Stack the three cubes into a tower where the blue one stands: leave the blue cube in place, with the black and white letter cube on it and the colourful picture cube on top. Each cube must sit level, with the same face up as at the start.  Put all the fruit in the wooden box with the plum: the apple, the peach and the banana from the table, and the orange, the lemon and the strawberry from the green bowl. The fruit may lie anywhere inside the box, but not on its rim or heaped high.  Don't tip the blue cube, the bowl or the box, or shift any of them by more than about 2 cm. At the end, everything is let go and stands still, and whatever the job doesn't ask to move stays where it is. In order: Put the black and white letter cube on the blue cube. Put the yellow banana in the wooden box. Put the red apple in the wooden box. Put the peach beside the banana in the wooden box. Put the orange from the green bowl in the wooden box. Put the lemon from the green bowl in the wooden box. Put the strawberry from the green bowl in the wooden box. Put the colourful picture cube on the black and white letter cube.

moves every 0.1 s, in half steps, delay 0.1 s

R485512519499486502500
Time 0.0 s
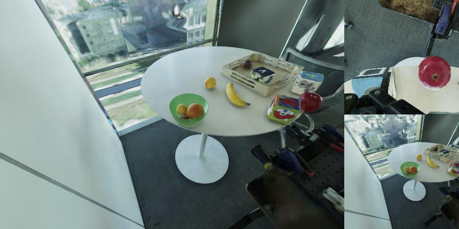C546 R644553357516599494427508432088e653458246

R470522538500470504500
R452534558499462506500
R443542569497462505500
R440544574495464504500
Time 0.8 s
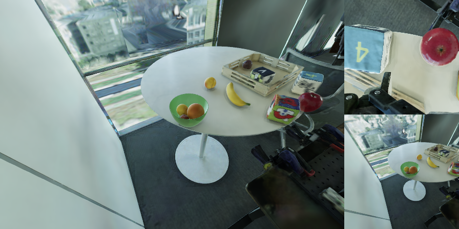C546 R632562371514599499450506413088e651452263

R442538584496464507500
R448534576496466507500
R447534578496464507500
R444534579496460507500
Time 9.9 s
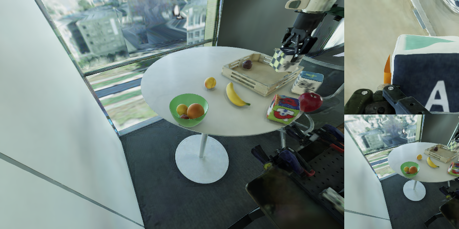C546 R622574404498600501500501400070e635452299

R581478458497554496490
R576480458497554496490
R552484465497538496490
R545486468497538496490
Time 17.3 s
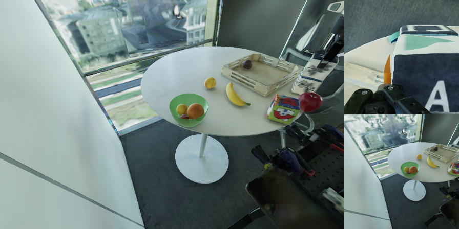C546 R650578393500600500436500423070e643450291

R500500500498502499519
R500500500498502499519
R500500500498502499513
R500500500498502499505
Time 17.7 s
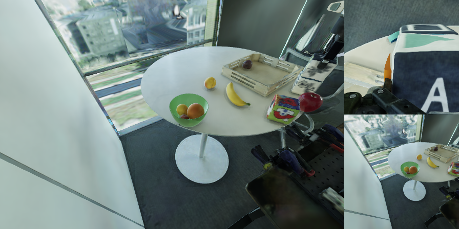C546 R650578393500600500436500423086e643450291

hold
hold
hold
hold
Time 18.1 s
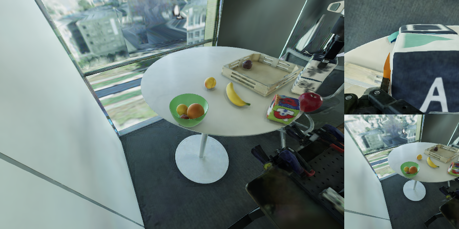C546 R650578393500600500436500423089e643450291

hold
hold
hold
R503474504
R503448504
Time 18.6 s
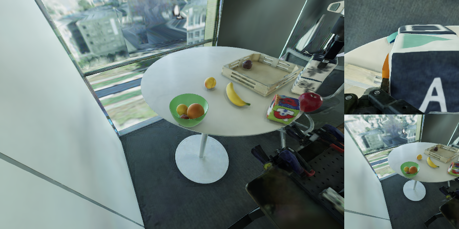C546 R650578392500600500435500424089e643450290

R492410502500502500500
R485380498503504499500
R460390494503510499500
R439414491504516497500
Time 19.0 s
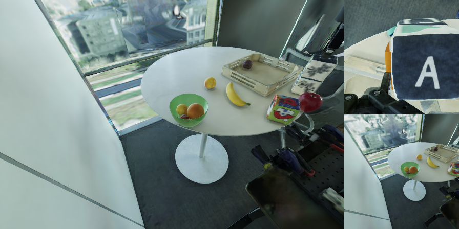C546 R648567394499600499434498425089e644450286

R424444488502518497500
R416470487502520497478
R412484490500522496478
R406488491499522497480
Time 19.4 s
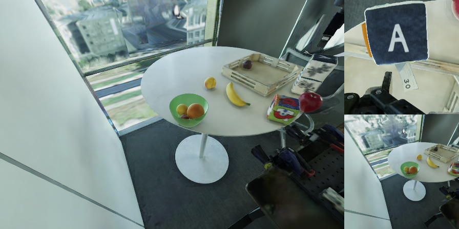C546 R636557392499600500426499432082e645450280

R405492490501522498489
R401492493500522500500
R401494493500524500500
R398496494499524502500
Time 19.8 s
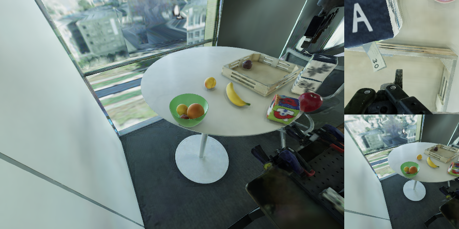C546 R622556391501600500419501441066e643450280

R397500495499524502500
R396502497499524502500
R397506500499524502500
R397510500499524502500
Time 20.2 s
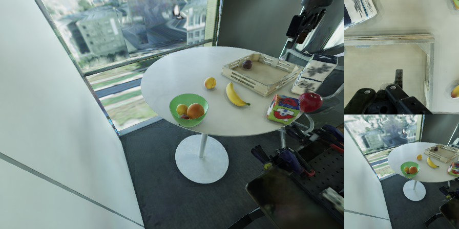C546 R607555390501600501412501452066e640449281

R396512501498524503500
R396516501498524503500
R397522504499524502500
R396526506499524502500
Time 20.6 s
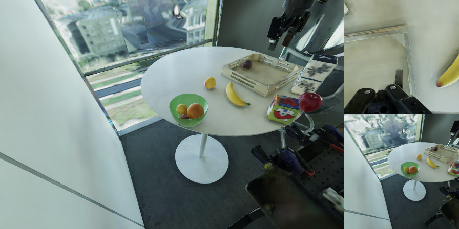C546 R593555388501600500407501463066e637450284

R396536506499524502500
R397544509501524503500
R400550511501524503500
R410566509501524503500
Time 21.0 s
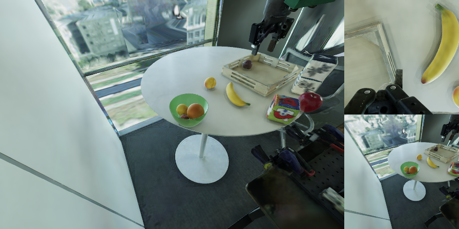C546 R579559387501600499403501474066e632450289

R419576510501526503500
R428586510501526503500
R446588511501522503500
R461584513501518503500
